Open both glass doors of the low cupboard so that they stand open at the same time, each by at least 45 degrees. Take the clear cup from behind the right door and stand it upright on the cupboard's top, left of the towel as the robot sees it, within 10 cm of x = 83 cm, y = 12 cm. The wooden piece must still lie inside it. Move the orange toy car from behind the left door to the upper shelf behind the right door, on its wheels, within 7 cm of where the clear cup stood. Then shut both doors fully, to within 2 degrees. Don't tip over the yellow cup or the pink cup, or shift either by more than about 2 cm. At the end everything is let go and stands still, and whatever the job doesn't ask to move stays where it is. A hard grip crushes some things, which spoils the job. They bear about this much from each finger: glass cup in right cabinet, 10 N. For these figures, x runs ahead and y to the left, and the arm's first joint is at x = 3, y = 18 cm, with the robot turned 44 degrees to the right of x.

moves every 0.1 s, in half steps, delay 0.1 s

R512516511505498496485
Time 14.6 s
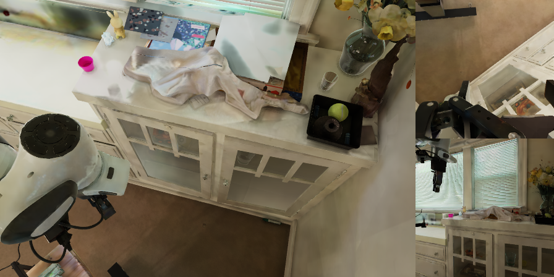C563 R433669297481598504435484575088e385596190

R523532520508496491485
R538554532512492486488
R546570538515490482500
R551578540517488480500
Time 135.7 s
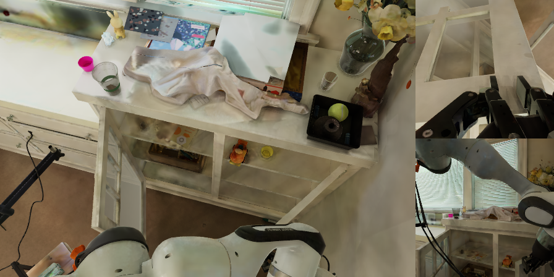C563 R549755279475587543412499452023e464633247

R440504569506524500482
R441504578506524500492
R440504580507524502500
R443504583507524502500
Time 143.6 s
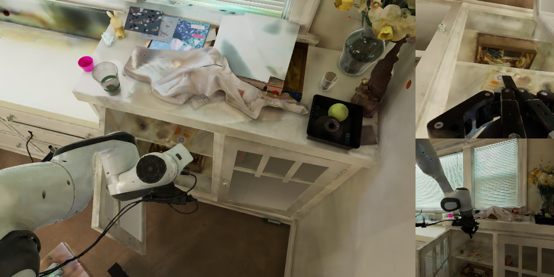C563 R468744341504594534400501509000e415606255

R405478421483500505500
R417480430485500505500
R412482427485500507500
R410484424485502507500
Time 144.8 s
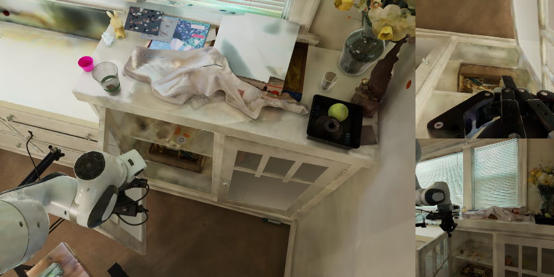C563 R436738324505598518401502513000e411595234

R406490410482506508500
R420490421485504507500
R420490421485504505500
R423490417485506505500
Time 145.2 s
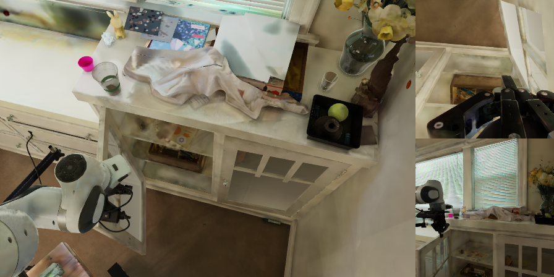C563 R426737319503599513401501515000e412593228

R419490412482506504500
R435492420484504503500
R434492425485504500500
R430496426487506500500
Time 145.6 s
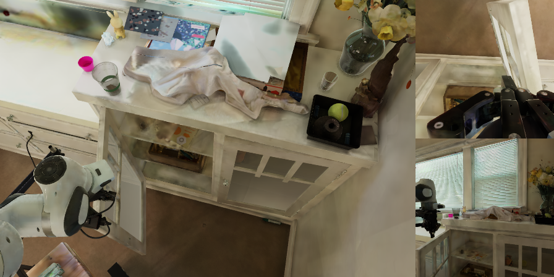C563 R413736312500600508402499518000e412592222

R421498424487506500500
R436498430487504500500
R434504433487504500500
R429508437487506500500
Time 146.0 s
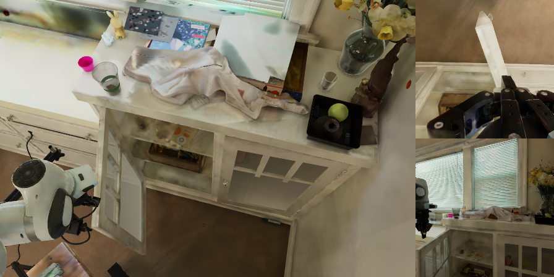C563 R402736307500600506402499520000e411592218

R416512434487508500500
R431512440489506499500
R458534446492504501500
R485552454494504500500
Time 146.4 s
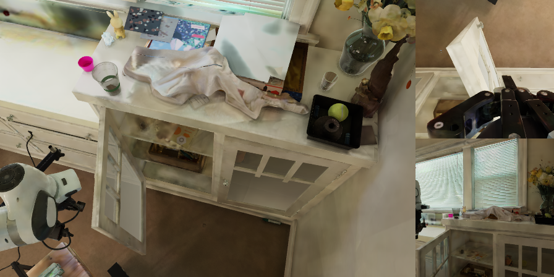C563 R391737304500600504403499522000e409592219

R502566461496504499500
R508570466496504499500
R509562470493502498500
R510554472493502498500
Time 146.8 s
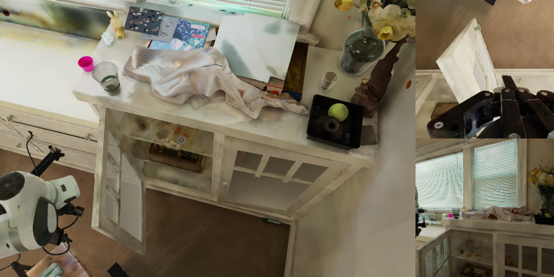C563 R389743302500600505403499523000e407592223

R511544475495502497500
R511536475
R511532475
R511532475
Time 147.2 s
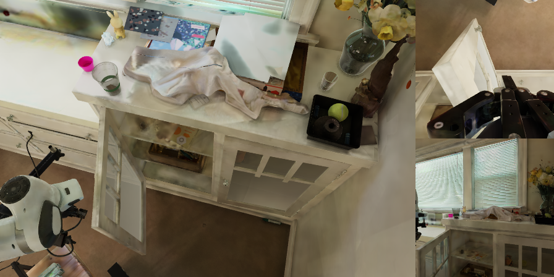C563 R390748302500600505403499523000e404593229

R511530475
R509530476
R509524476
R507518477
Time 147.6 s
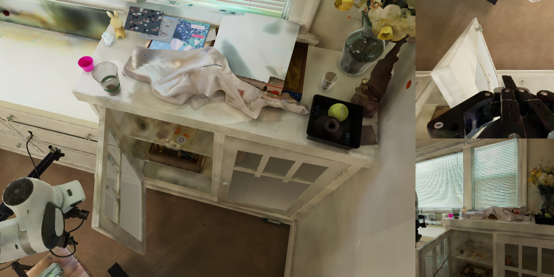C563 R390751301500600505403499524000e403594232

R507512477
R508510479
R508508479
R508508479
R506508479
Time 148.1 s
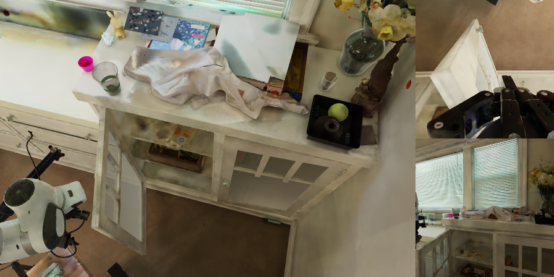C563 R391752301500600505403499524000e403595234

R504506480
R501502485
R501500489
R500498494
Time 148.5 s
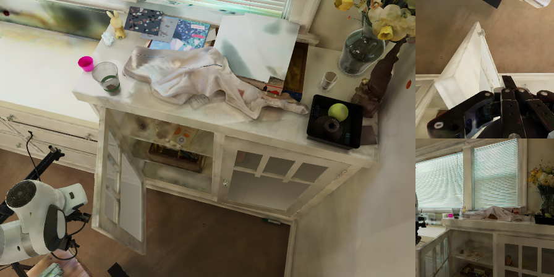C563 R391753299501600503403500524000e403595234

R499496498
R500496500
R500496500
R501494502
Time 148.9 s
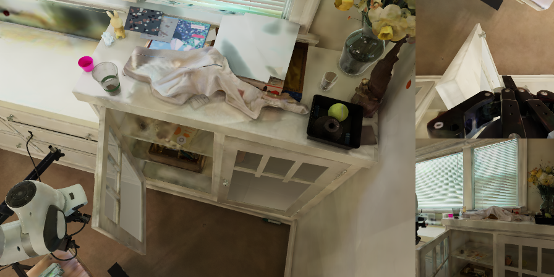C563 R391754298501600502403500524000e403595234

R499494503
R499494503
R499496503
hold
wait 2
